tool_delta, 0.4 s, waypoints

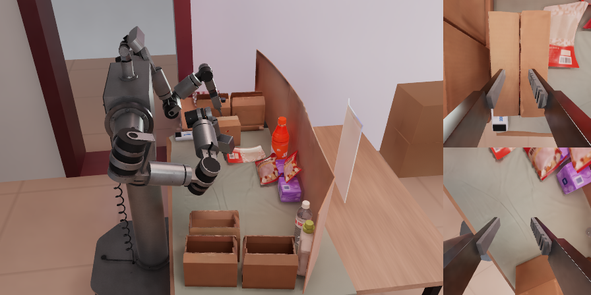R -4 1062 1478, 15 94 31, 90 0 -43, 40. L -6 1147 2029, 30 95 5, 15 0 -99, 29. Camera 1347, 0 56 83, 100 0 0

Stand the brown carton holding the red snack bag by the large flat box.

R499497501499500500499 L518499452500501500499
